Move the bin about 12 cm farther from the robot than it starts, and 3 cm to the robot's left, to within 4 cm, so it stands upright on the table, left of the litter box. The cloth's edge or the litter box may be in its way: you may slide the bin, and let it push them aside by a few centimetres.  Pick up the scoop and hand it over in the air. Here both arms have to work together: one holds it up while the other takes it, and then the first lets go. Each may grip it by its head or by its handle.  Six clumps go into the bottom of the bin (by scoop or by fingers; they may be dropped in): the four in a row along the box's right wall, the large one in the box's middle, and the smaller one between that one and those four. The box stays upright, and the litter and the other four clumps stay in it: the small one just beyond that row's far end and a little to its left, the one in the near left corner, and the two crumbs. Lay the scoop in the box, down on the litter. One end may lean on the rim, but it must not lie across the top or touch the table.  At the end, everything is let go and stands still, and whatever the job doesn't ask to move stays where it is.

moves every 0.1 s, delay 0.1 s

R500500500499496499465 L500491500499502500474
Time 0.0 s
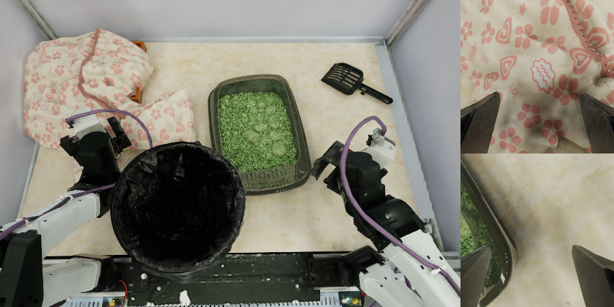C570 R563671303518566573587523457086 L406679330452534581587504550086

R500500500498491497465 L500482500499503501474
R502501506496479493475 L501456501498508501481
R505501512495468490500 L500429504499512502500
R517502536494458487500 L499405507498516503500
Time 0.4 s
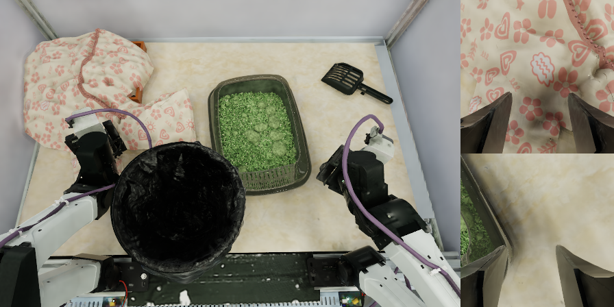C570 R565672303514568572591520464052 L406675328456537581589505546060

R525500558495451487500 L500398505496519504500
R530497578497449487500 L505407496490523506500
R530490589502447489500 L510418488485526507500
R530486591506447490500 L523430472482531508500
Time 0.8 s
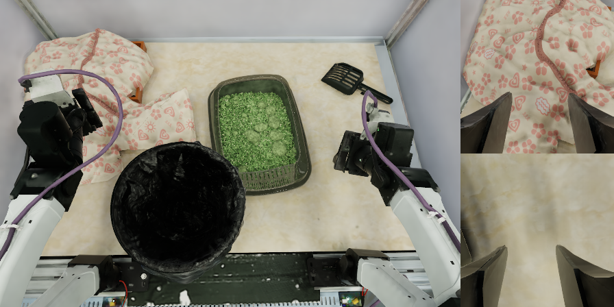C570 R577679315499580560599507492052 L405641332467533589594506533060

R532482591508449490500 L535434459482535508500
R535487587505452490500 L550455440482539509500
R536495578501455490500 L560471427482540509500
R534499569498457491500 L567492418482541509500
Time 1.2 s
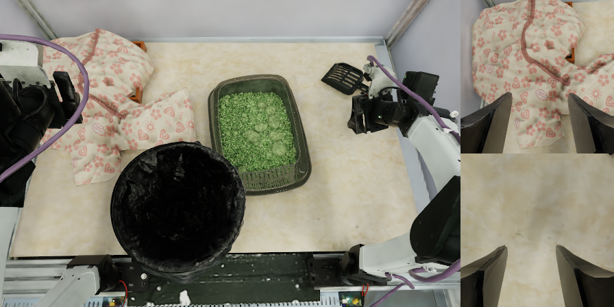C570 R590678344482580557594498534052 L414619324492542590599514503060

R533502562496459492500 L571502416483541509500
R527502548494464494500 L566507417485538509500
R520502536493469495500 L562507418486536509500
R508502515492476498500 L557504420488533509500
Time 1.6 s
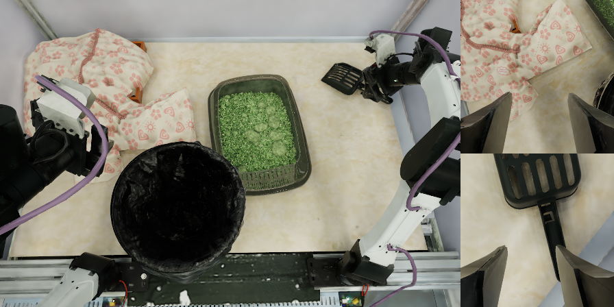C570 R604679370473583549577488563052 L439619301526557578589518457060

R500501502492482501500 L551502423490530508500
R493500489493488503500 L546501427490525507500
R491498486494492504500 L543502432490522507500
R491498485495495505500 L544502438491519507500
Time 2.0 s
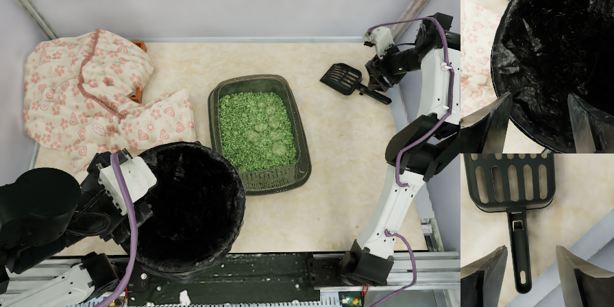C570 R608681375470586541565487575052 L461621274552567552558517420060

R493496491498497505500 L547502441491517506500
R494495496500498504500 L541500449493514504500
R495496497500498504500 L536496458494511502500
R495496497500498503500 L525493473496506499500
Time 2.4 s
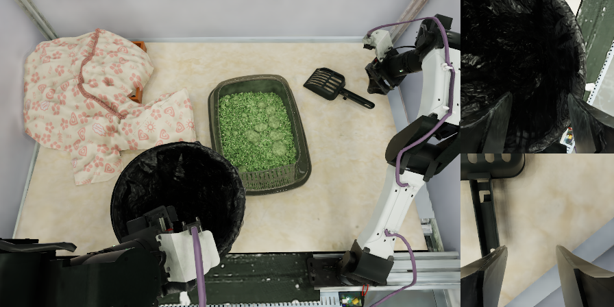C570 R607680373468587538564490576052 L478625253555578529532513406060

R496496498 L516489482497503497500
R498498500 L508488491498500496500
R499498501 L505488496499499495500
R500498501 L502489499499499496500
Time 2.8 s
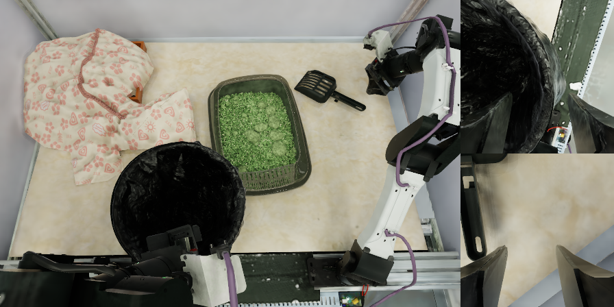C570 R606680372465586537563493577052 L483626247555580524527511404060

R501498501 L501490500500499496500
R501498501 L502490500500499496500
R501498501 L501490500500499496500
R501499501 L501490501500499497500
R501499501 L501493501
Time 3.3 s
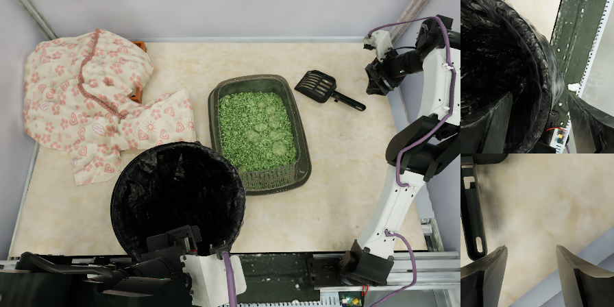C570 R606680372465586537563493577052 L484625247556579524527510404060

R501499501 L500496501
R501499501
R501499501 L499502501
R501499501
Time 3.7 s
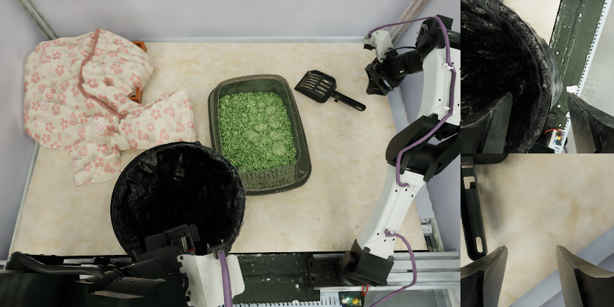C570 R606680372465586537563493577052 L484623247558578524528509404060

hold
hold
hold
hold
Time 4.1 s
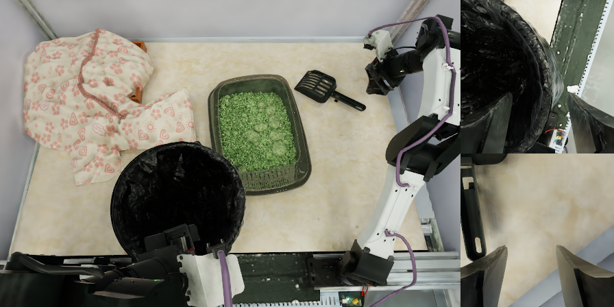C570 R606680372465586537563492577052 L484623247557578525528510405060

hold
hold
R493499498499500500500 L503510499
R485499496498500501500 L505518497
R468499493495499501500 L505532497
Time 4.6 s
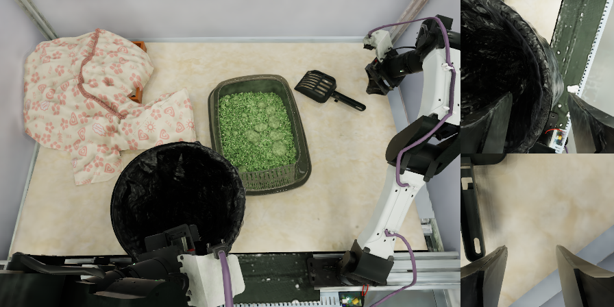C570 R606681372465586536563493577052 L484624247557579525528510405060

R454493492495498501500 L506539498
R444487494495498500500 L506533500499500496500
R440486494495498500500 L507523500499499493500
R455488496496499500500 L509509500499499492500
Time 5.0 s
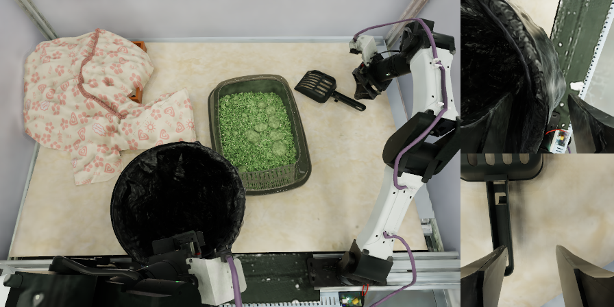C570 R594682369462588529560499580052 L483636246552582525527512404060

R471493495497501499500 L509503499499500493500
R488496495497502499500 L508499500500500495460
R495497495498503499500 L506500500500500496460
R497493498 L504501501500500497460
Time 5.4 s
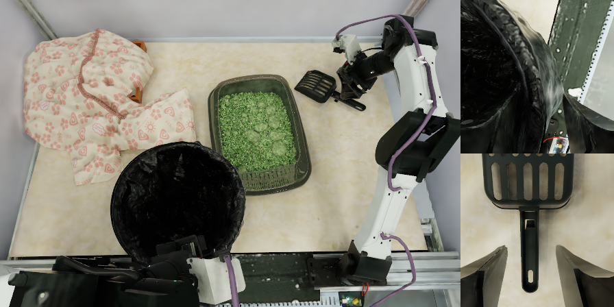C570 R585681368461588526559502581052 L484638246555579525528510404036

R497493498 L504501501500500498478
R497493499 L503501501500500498483
R497493499 L501500500500500499495
R497493499
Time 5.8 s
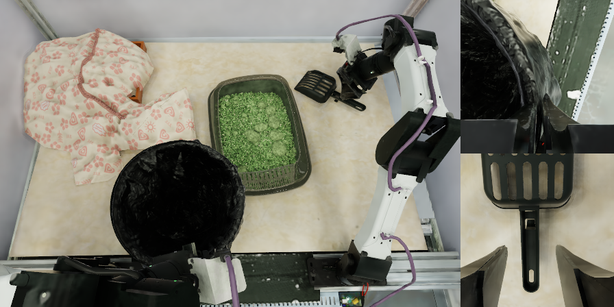C570 R585681368462589526560502580052 L485638246557579524528510404005

R496495499
R496498499 L502501501
R497501499 L502501501
R499503499 L502501500
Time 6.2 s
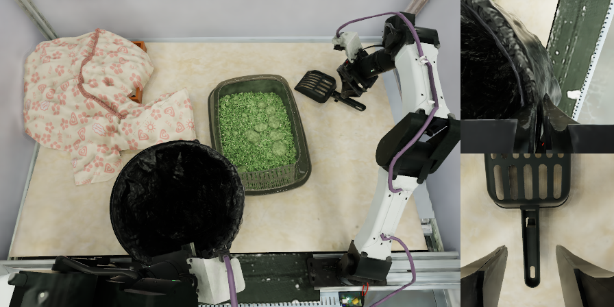C570 R585679368463589528561501579052 L484638246557579524528510404005

R500503499 L502501499
R501503499 L502500500
R501503499 L502500500
R501503499
R500503499
R500503499
R500503499
R500502499
R500502499
R501502499
R500502499
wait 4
R500511501 L499500505
R499521501500499500500 L498500510502500500496
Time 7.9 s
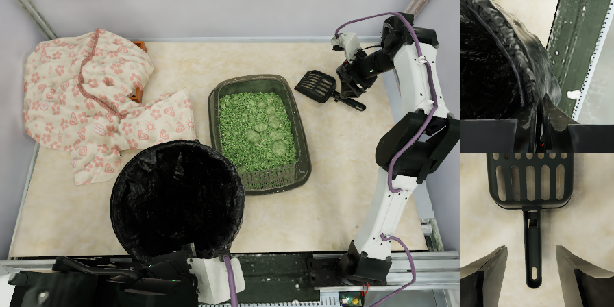C570 R584679367463589527561502579052 L484638246557579524528510404005

R499530502 L493500522
R500531506503498499500 L487500534504501501496
R501524511505498499500 L480501544504501502496
R501518513507498499500 L475502545504503504496
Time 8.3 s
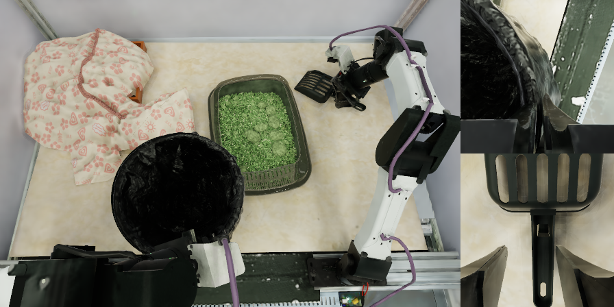C570 R584691364462590521561507579052 L484638254558577527532509406005

R502509514507498499500 L474502545503505504496
R501505511506498499500 L474502541502507505495
R501499511505498499460 L475502533502509505495
R500498509504498499460 L477502527501510505495
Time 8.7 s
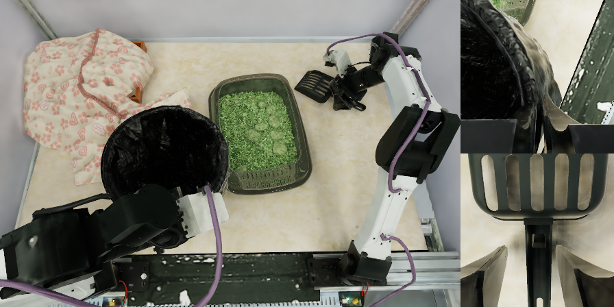C570 R584694365462590524561505579046 L479637269558576531537510407005

R500498507504498499460 L481502516501511505495
R500498507503498499479 L485502509501510505495
R500498507503499500479 L489502501500509505495
R500499505502499500479 L490502497500507505495
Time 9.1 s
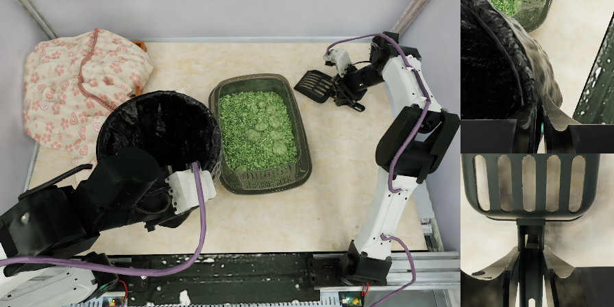C570 R584694366462589525560503580022 L476637277559575530533511406006

R499499504 L491501496500506505495
R499499504 L491500496500505505495
R499499503 L491501496500504505495
R499499502 L490500496500504504495
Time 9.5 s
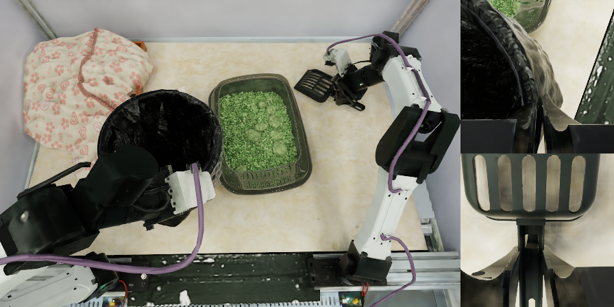C570 R584694367463589526560502580022 L476637277560575528531511406006

L490500496500503504495
L491500496499502504495
L492502497499500504495
L492502497499499504495
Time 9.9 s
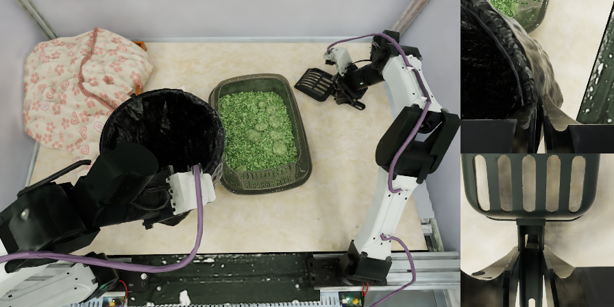C570 R584693368463589526560501580022 L476637277560576526527512404006

R499502499 L491502497498498503495
R499502499 L492502497498498503495
R499502499 L493502497498498502495
R499502499 L495502498499498501495
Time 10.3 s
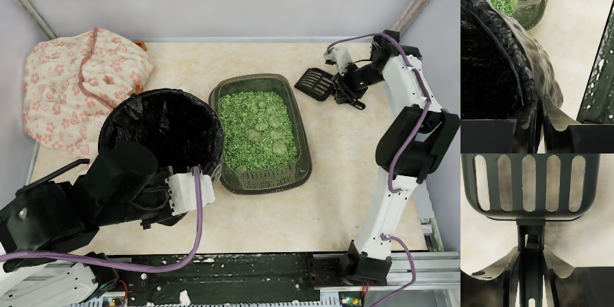C570 R584693368463589526560501580022 L475637277558577526526513404006

R499502499 L497502498
L498502498
L499502499
hold
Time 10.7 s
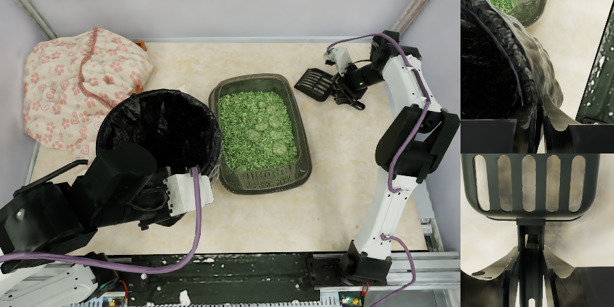C570 R584693368463589526559501580022 L473638276557578526526513404005

hold
L502501499
L502501499
L502501499
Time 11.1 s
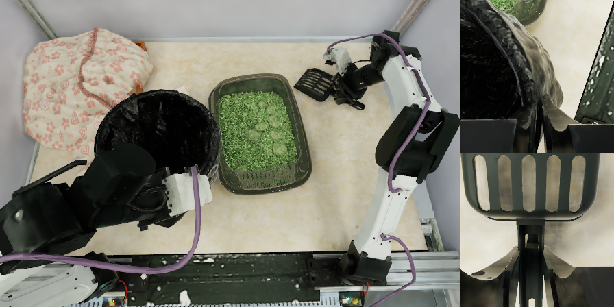C570 R584693368462589526559501580022 L473638276557578527528512405005

L502501499
L502501500
L503501500
L503501500
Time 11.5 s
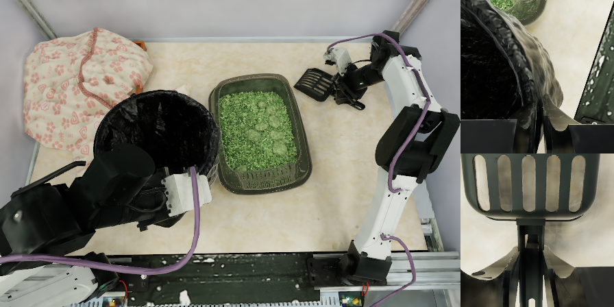C570 R584693368462589526559501580022 L473638276557578527528512405005

L503501500
R499492498501501501490 L503501500499501500540
R499484497502502502490 L503501500499501500540
R493465492504507507490 L503492500499500499540
R489446488507512511490 L504481500499500497514
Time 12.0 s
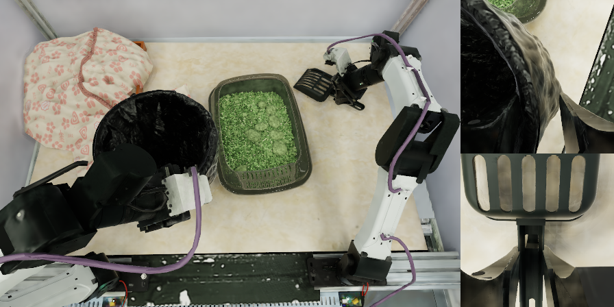C570 R584694367461589526559503580022 L472639276555579527528512405044

R480421482511522518490 L504458500498498494510
R474401482516530523490 L505435501497497491500
R467393483516535529490 L506423503494494486500
R463394486515538533490 L505426501489492484500
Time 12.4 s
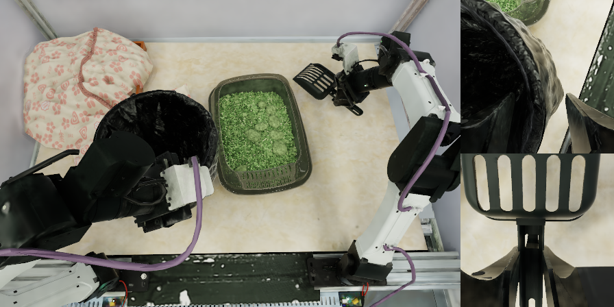C570 R576678359454581536572509569022 L473629278556578527530511405055

R458402490510537538490 L507448504479486476500
R452412488503536542490 L513463507471482469500
R445416489498533547490 L518473511466478462500
R442417489494531550490 L526470514466477457500
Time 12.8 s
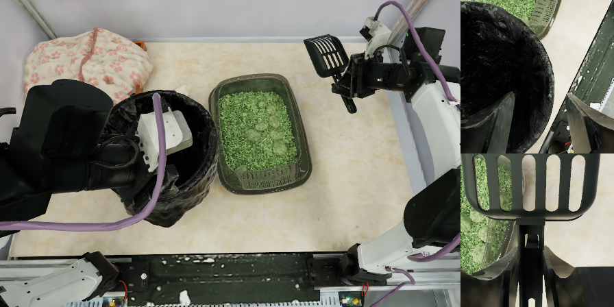C570 R564651353448562559585530543022 L473615283565570528548490413055

R442417489492530552490 L534469520468477453500
R444417490491529554490 L536463525470476450500
R442418490490528554490 L538460532473475449500
R441419490490528554490 L538458538474474448500
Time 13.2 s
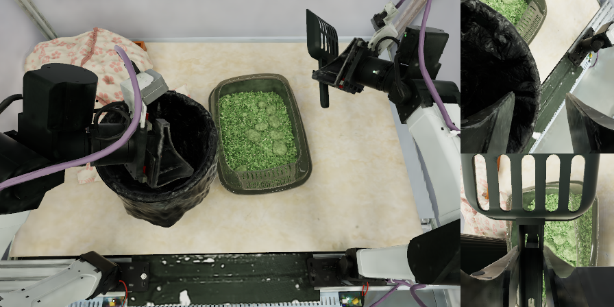C570 R545631347440543568569570517022 L479616290579555529560444442055

R439426494490526550490 L538459544475473448500
R438434497491524546490 L536458548476472449500
R448449503493521538490 L534455550477471450500
R458461507494519532490 L532453550479470450500
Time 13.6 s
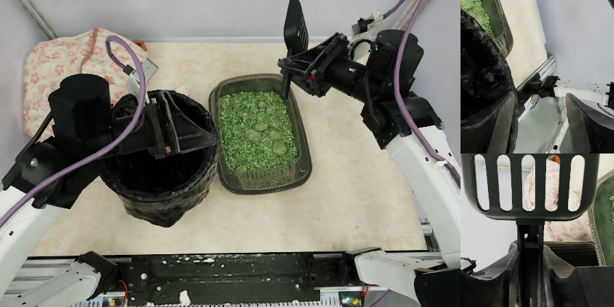C570 R521614341436527571535594496022 L489617302585533541543412483055

R477471510497517524490 L528455546482473455500
R490475512500515518490 L523461542484475460500
R501481513502513512490 L514462534489480468500
R506486513503511507490 L508463525495485474500
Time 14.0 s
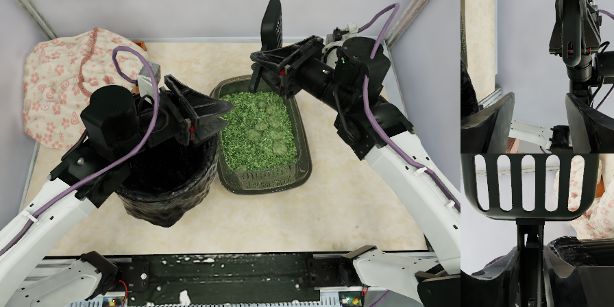C570 R509608340437520575514598485022 L498614315578516560509401514055

R508489511503509505490 L503467515499491481500
R508491510504508503490 L501472508502495487500
R507491509504507503490 L501477503504498491500
R507491509504506503490 L502480501505499493500
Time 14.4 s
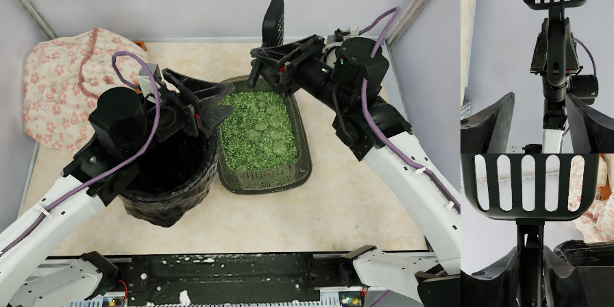C570 R510608341439520577512598484022 L498611319574510566497402519055

R505492507504505502490 L503481500505500494500
R504494505503504501490 L503482499505500495500
R503496503502502501490 L502485499504501496500
R502498501 L501488499503501497500
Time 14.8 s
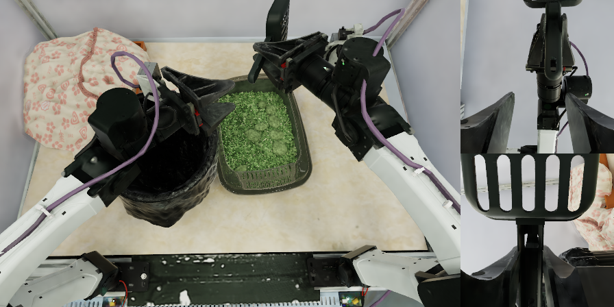C570 R511606343443516581509599487022 L499608319574506567494402516055

L500491500502500498500
L500494500
L500496499
L500497499
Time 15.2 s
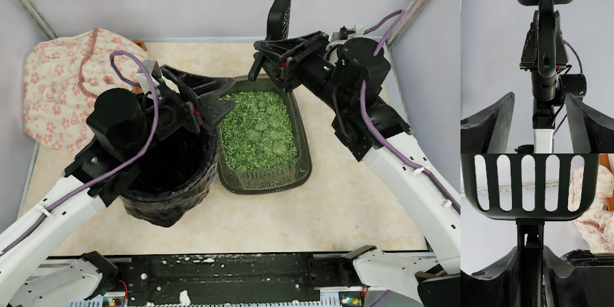C570 R511606343443515581509599487022 L499607319574504567492401515055

L500497500
L500497500
L500497499
L500497500
L500497499
L500497500
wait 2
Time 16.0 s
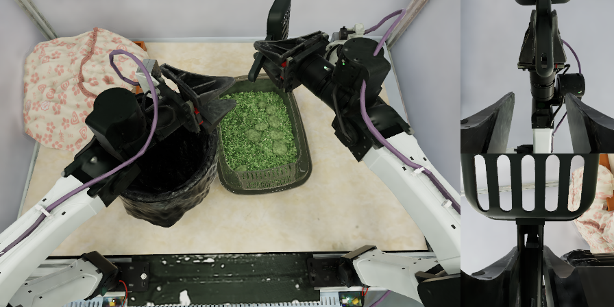C570 R511606343443515581509599487022 L499606319574503567491401514055

hold
L500503500
L500503500
L505502504
L511501508
L520499516
L526498522
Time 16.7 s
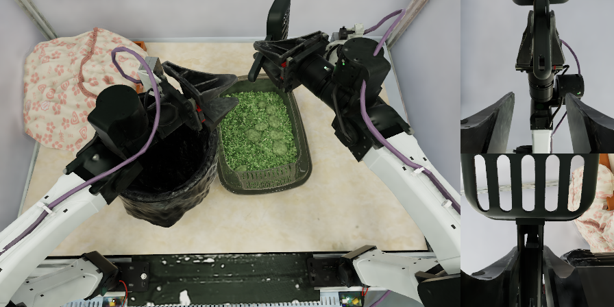C570 R511606343443515581509599487022 L502605321575504566492401515055

L527499524
L525499523
L518499518
L513497514
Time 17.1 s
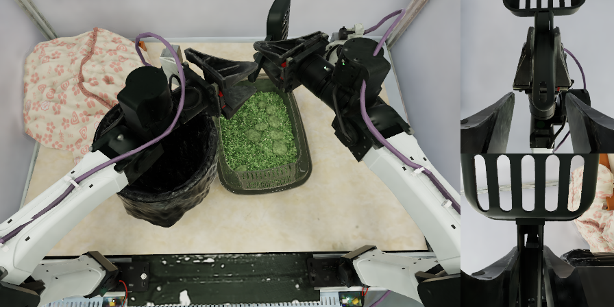C570 R511606343443515580509599487022 L510606328575506566493402516055

L506496508
L502495504
L500495502502500499460
L500495502502500499460
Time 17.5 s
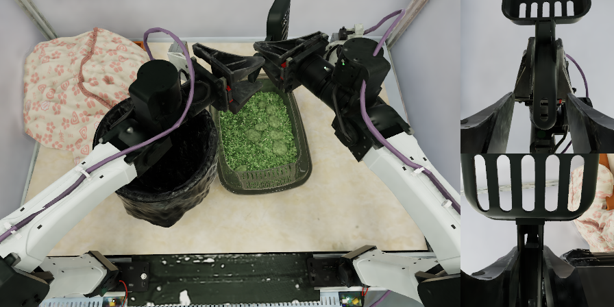C570 R511606343443516580509599487022 L512607330575506566493402517050

L500495502502500499460
R500498500 L500498501502500499479
R500498500 L500497501502500499479
L500497501502500499479
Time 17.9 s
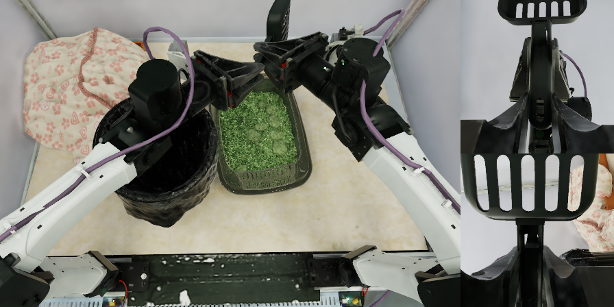C570 R511606343443516580509599487022 L512606330575505566493402516022

L500498501
L500497501
L500498500
L500498500
L500498500
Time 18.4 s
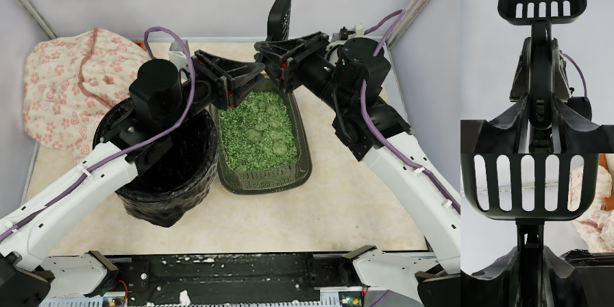C570 R511606343443516581509599487022 L512606331575505566493402516022

L499498500
L500498499
hold
hold
hold
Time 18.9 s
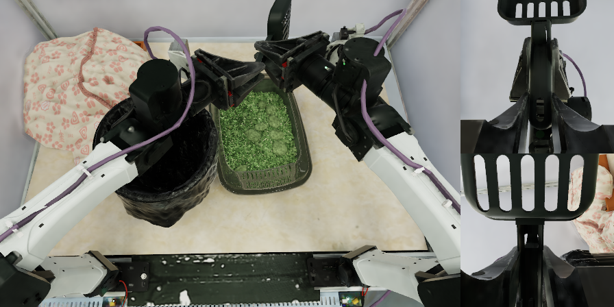C570 R511606343443515581509599488022 L512606331575504566493401515022

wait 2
R499501499499500500526
R499501499499500500527
R499501499499500500524
L499505500
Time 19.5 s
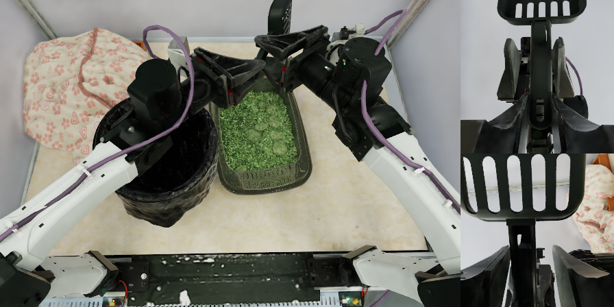C570 R511605343443515581508599487046 L512604331575501566491401512022

L499508500496500502490
L500509500496500502490
L500509500496500502490
R504499492 L500508500496500502490
R509498486 L499507500497500502490
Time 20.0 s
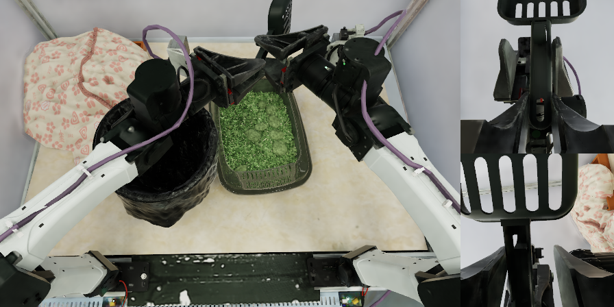C570 R511606343443516581508599486047 L512604331575501567491401512022

R519503475500499492500 L500505500
R528511469500499485500 L499502500
R530531478498499469522 L491500500500499500490
R529551490496498456522 L483498501501498500490
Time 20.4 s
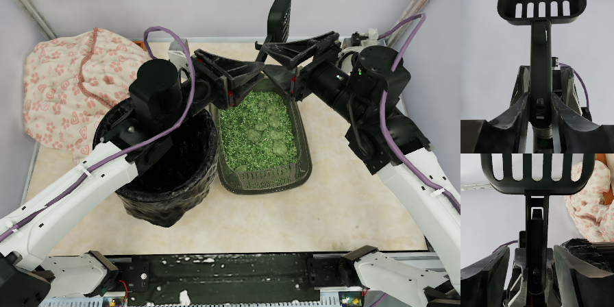C570 R516603335443517581513598489050 L512606331575504566492401515022

R521571502493498445516 L460497505501494500490
R519579510492498439500 L438493508502491500490
R512585513493498436500 L417489515504486501490
R506586513493497435500 L411487518505484501490
